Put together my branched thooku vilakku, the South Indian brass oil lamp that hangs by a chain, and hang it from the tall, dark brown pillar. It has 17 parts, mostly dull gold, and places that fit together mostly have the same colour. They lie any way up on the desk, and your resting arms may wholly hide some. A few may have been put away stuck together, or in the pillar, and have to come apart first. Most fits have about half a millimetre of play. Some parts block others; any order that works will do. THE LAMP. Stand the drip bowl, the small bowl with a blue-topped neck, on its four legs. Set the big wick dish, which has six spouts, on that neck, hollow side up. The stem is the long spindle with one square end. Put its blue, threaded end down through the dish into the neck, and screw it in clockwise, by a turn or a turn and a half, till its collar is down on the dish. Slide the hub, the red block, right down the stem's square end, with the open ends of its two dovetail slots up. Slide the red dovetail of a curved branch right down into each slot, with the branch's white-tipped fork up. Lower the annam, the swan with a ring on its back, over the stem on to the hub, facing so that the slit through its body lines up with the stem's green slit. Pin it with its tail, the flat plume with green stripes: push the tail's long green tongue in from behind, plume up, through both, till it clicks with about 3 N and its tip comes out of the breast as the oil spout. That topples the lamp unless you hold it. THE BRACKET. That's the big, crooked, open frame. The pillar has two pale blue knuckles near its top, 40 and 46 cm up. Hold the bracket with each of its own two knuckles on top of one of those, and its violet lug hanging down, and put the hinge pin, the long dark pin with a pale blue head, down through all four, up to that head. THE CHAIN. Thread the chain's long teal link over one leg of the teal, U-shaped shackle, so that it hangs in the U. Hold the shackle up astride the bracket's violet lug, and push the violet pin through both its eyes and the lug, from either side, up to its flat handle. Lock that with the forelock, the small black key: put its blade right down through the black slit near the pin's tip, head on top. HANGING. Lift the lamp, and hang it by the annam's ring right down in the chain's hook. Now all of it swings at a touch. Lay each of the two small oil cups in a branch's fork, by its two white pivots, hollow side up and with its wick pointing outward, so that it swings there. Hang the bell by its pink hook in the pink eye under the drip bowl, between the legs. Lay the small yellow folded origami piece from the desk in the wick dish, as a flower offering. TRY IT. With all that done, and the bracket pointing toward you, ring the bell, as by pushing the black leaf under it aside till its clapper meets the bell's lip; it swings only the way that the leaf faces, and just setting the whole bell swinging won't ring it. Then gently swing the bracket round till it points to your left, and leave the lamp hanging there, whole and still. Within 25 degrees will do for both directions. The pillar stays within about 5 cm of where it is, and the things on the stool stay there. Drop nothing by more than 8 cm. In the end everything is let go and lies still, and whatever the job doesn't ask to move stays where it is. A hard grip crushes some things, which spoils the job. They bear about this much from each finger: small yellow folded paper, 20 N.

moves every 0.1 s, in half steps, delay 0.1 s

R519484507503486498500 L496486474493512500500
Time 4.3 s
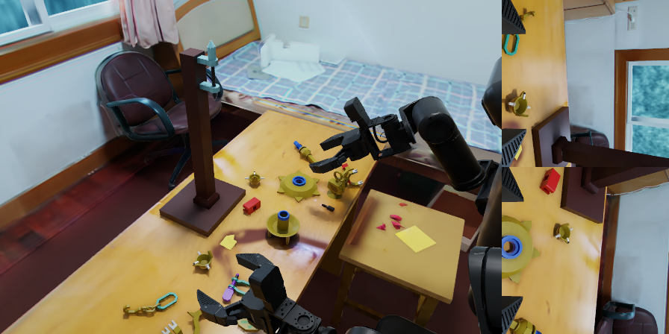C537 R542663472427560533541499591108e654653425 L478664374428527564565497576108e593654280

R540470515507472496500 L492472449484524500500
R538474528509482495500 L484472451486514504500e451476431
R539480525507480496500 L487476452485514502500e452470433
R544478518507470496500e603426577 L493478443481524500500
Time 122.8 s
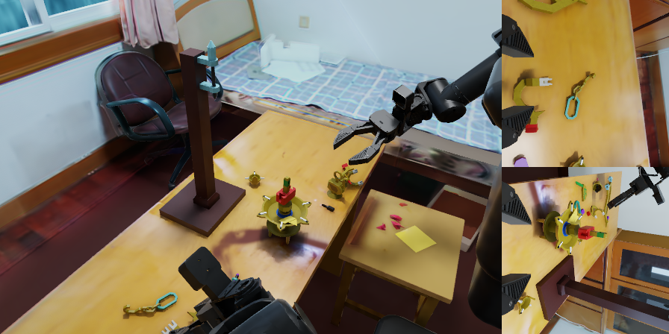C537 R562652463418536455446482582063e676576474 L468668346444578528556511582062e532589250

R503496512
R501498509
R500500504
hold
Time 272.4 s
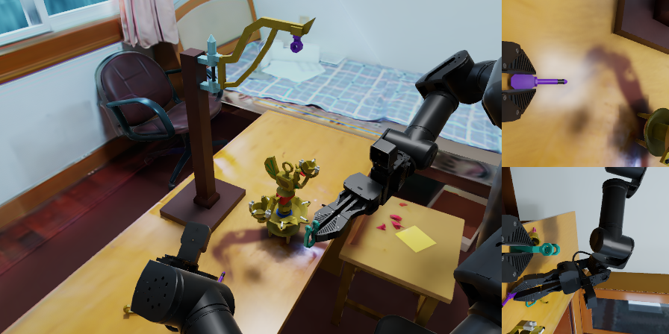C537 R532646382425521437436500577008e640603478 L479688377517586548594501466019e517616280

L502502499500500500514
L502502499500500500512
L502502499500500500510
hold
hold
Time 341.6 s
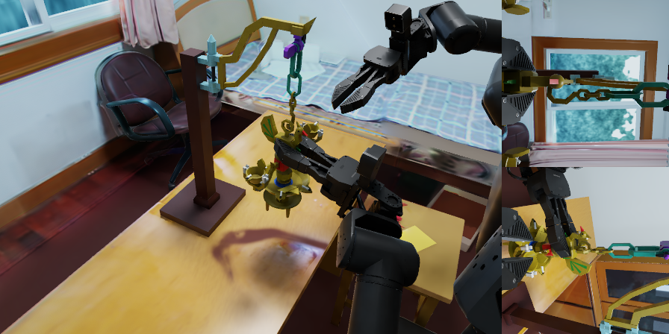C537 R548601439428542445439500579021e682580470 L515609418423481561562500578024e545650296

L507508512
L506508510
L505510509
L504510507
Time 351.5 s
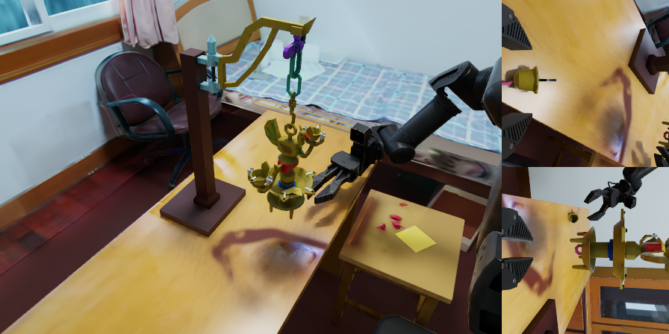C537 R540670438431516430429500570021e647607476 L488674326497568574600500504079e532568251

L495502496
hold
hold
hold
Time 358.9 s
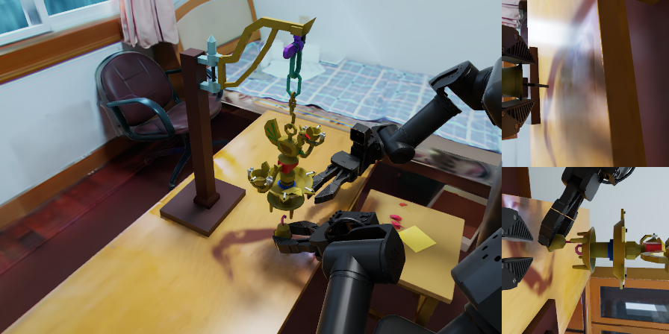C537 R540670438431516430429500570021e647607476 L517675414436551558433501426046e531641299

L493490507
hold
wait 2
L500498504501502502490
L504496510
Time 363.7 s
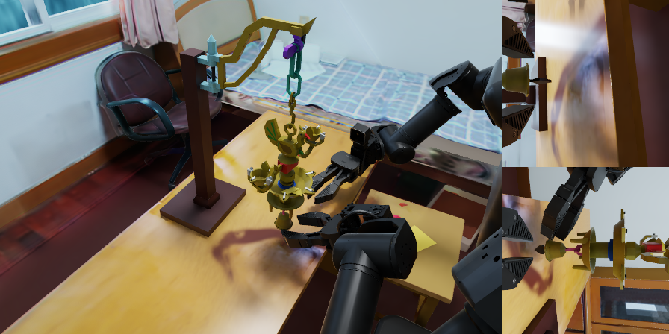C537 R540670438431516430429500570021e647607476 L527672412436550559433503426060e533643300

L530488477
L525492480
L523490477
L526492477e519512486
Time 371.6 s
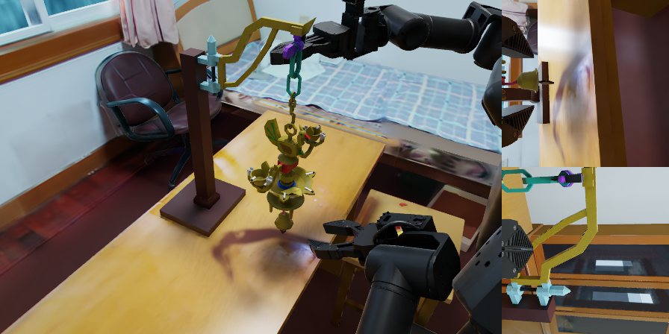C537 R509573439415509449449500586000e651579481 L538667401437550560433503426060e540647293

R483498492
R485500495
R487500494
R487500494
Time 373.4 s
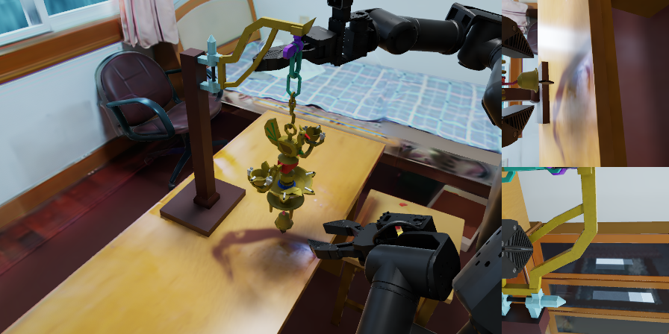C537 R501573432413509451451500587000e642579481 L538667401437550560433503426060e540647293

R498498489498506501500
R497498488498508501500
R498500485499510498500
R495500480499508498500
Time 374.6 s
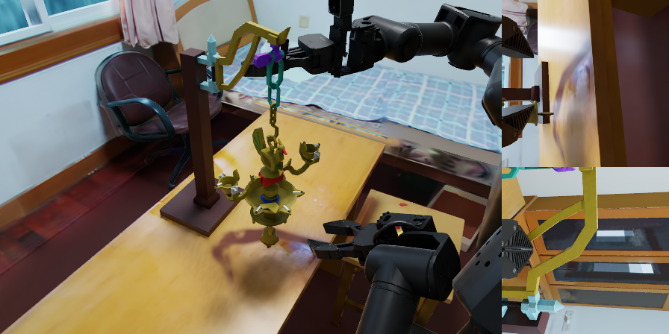C537 R494573425405509471470500596000e633579480 L538667401437550560433503426060e540647293

R481500476498508501500
R479502478500508500500
R479500480500510500500
R477500481500510500500
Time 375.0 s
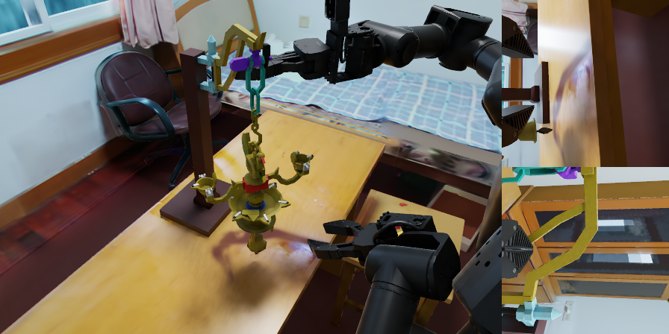C537 R490573422403508477477500597000e627579479 L538667401437550560433503426060e540647293

R475498482500510500500
R475498485500510500500
R473498486500510500500
R472498489500510500500
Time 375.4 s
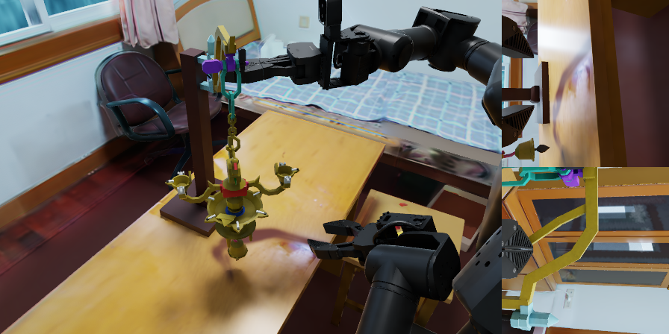C537 R484573420401509487486500599000e618579476 L538667401437550560433503426060e540647293

R473500491500510500500
R474500492498510501500
R473498493500510500500
R472500496499512498500
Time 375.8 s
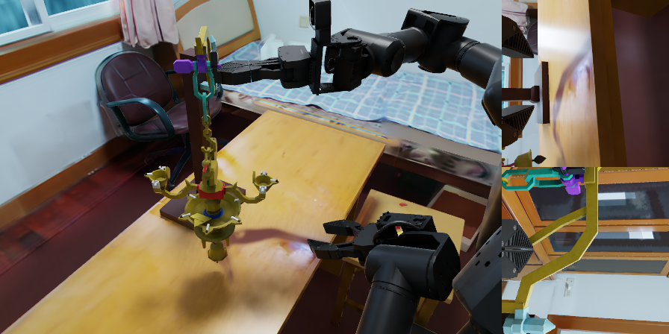C537 R478573419400508495495500600000e611579473 L538667401437550560433503426060e540647293

R473500498500512500500
R476500498500510500500
R477500500500508500500
R478498502500508500500
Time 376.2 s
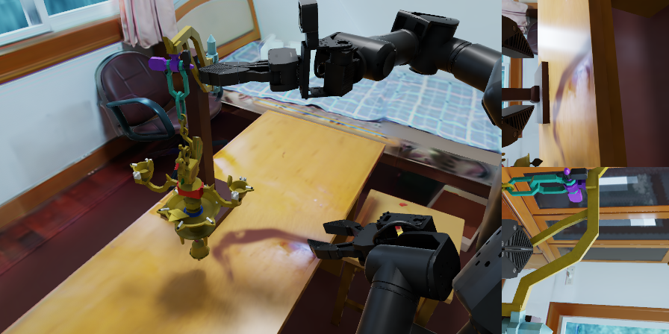C537 R474573419400509502502500600000e605578470 L538667401437550560433503426060e540647293

R479498504500510500500
R480498505500508500500
R482498504500508500500
R489498505
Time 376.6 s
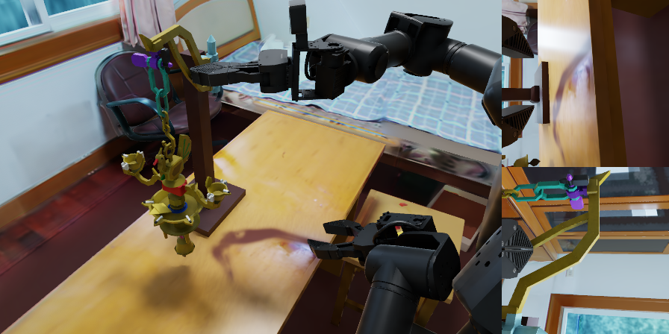C537 R470573420401509509509500600000e600578467 L538667401437550560433503426060e540647293

R491498501500504500500
R487496506500504500500
R490496504
R493498504498504501500
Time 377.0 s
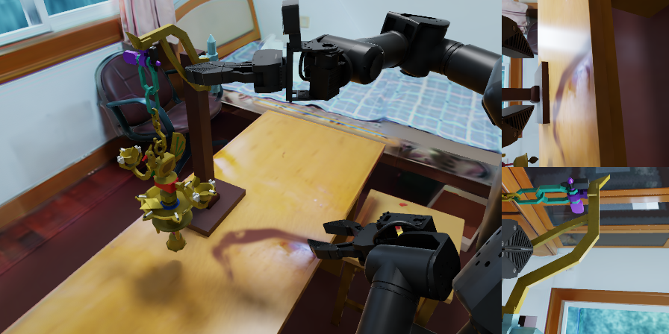C537 R468573421401509511511500599000e598578466 L538667401437550560433503426060e540647293

R490500504500506500500
R489500502
R492500502500502500500
R495498503
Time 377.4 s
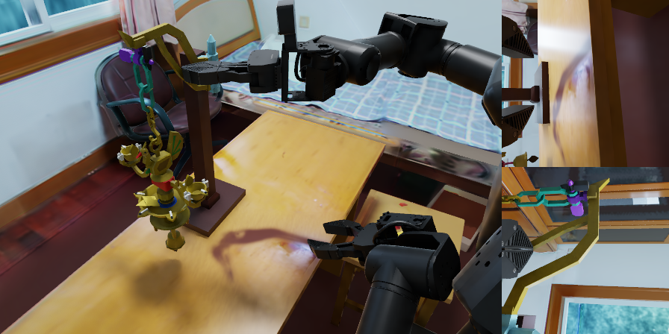C537 R466573421401509513514500599000e597578464 L538667401437550560433503426060e540647293

R497500502
hold
hold
hold
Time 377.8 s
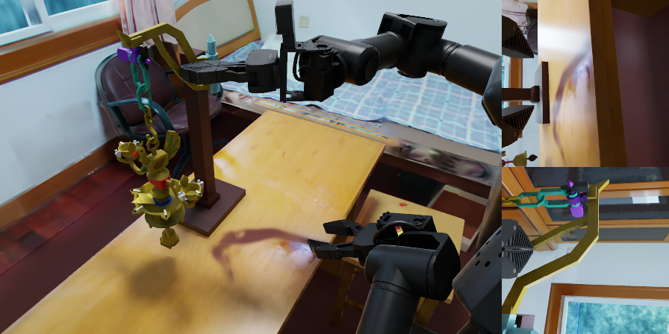C537 R466573422401509514514500599000e596578464 L538667401437550560433503426060e540647293

hold
hold
hold
hold
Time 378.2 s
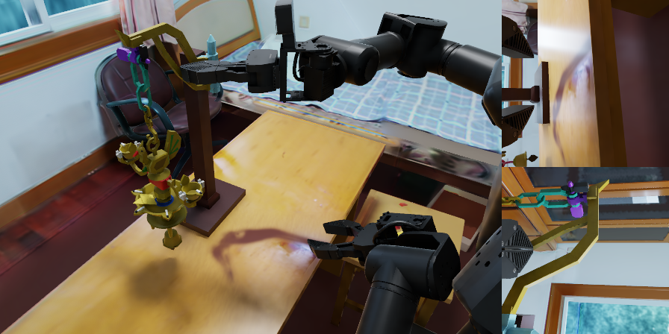C537 R466573422401509514514500599000e596578464 L538667401437550560433503426060e540647293

hold
hold
hold
hold
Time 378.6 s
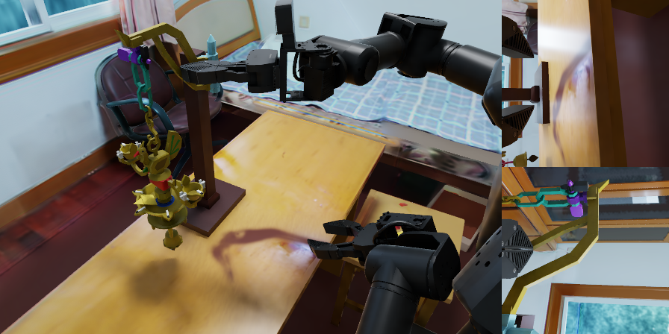C537 R466573422401509514514500599000e596578464 L538667401437550560433503426060e540647293

hold
hold
hold
hold
hold
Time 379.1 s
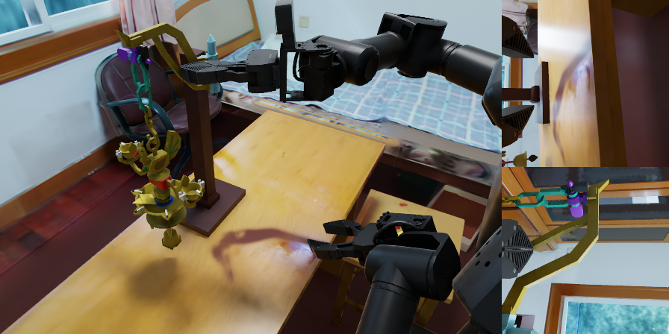C537 R466573422401509514514500599000e596578464 L538667401437550560433503426060e540647293

hold
hold
hold
hold
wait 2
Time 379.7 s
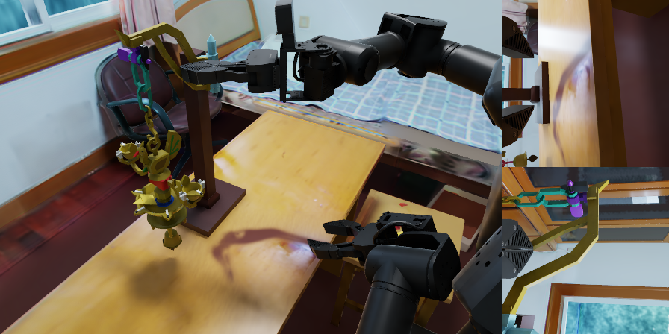C537 R466573422401509514514500599000e597578464 L538667401437550560433503426060e540647293

hold
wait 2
R529504498
R560506494
R560508494
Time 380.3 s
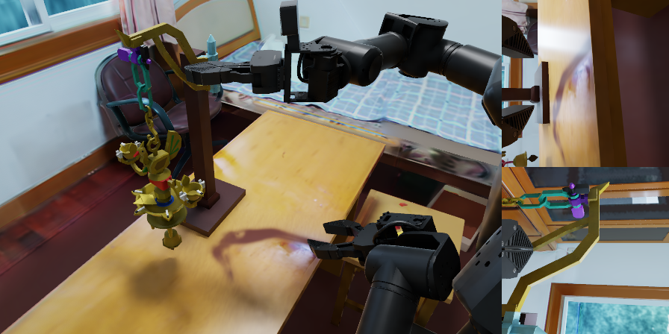C537 R471574421401509514514500599000e599578466 L538667401437550560433503426060e540647293

R552514494500500500520
R553522498500502500520
R532516499500500500517
R528518499500500500527
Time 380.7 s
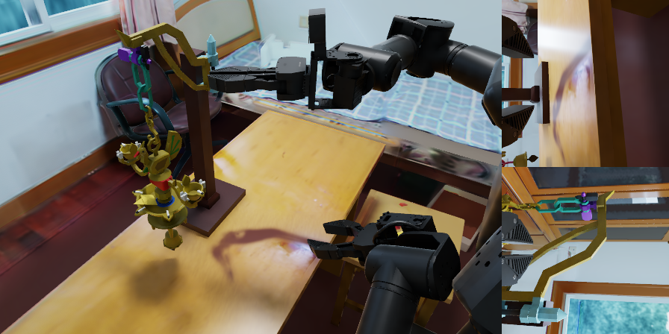C537 R481577420401508514514500599021e605581470 L538667401437550560433503426060e540647293

R533518501500500500522
R534522498499500498516
R520512502500500500506
R516510500500500500522
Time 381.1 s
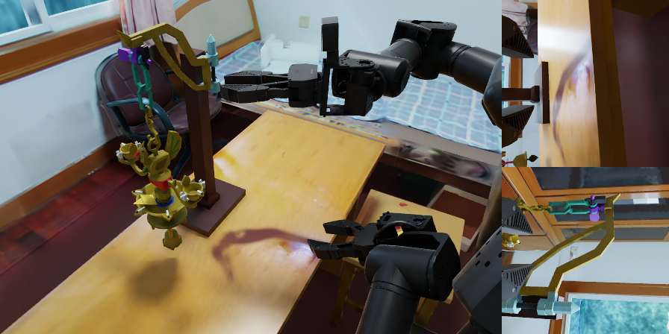C537 R486580420401509514514500599040e608582472 L538667401437550560433503426060e540647293

R517510501500500500521
R517510501500500500515
R515510502500500500506
R514508501
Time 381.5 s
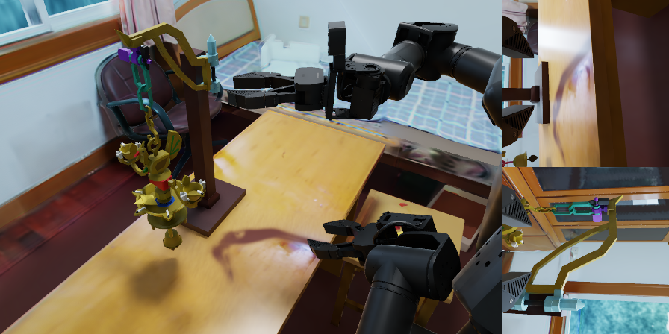C537 R489581420401508514514500599060e610583473 L538667401437550560433503426060e540647293

R514508501
R515508502
R511506503
R505504501
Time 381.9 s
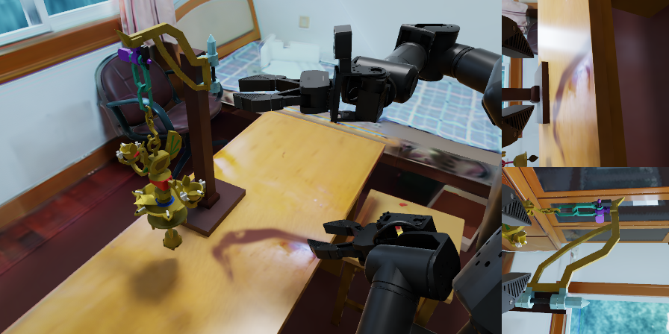C537 R491583420401508514514500599060e611584473 L538667401437550560433503426060e540647293

hold
hold
hold
hold
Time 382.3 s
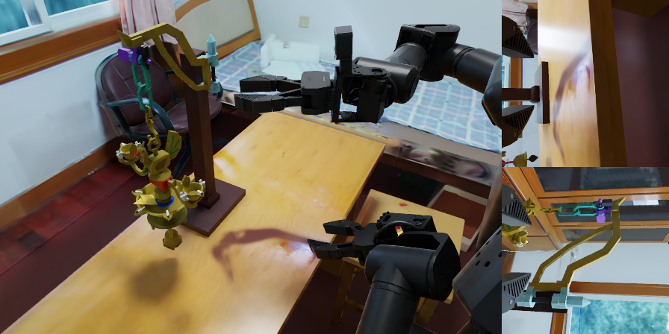C537 R491583420401508514514500599060e611584474 L538667401437550560433503426060e540647293

hold
hold
hold
hold
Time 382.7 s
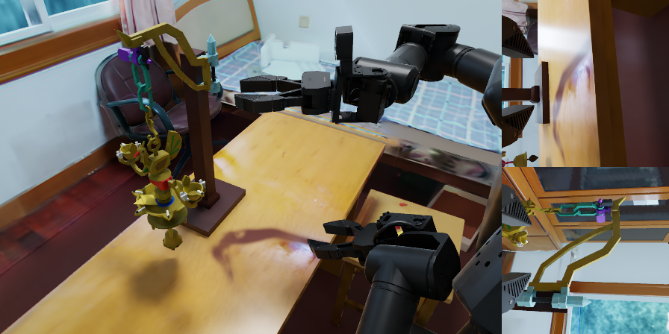C537 R491583420401508514514500599060e611584474 L538667401437550560433503426060e540647293

hold
hold
hold
hold
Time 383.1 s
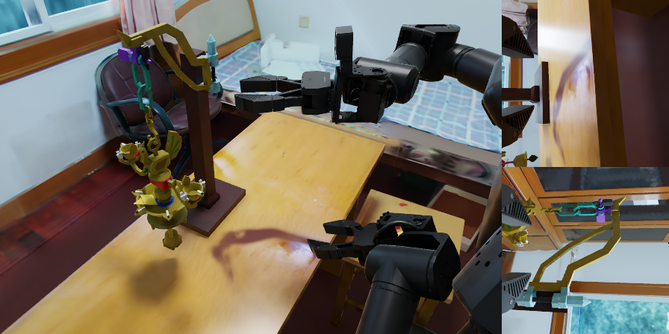C537 R491583420401508514514500599060e611584474 L538667401437550560433503426060e540647293

done
